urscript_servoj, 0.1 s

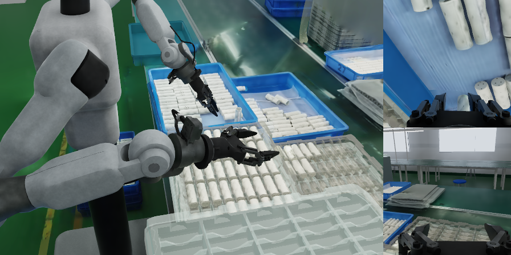R joints 68 -56 -102 137 52 -25 -15, 418 -334 380, 94 25 -23, 26 -97 0, 89. L joints 137 30 -65 -119 75 -5 30, 452 207 134, 52 -22 -83, 35 94 -4, 38. Camera 85 -1005 926, 18 80 -57, 98 -21 0
servoj([1.1819, -0.9751, -1.7728, 2.3964, 0.9142, -0.4325, -0.2702]) # right
rq_move(0) # right
servoj([2.3954, 0.5203, -1.1352, -2.0736, 1.3165, -0.0882, 0.5150]) # left
rq_move(146) # left

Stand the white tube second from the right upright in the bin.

servoj([2.3398, 0.5624, -1.1619, -2.0862, 1.1472, -0.2350, 0.5597]) # left
rq_move(142) # left
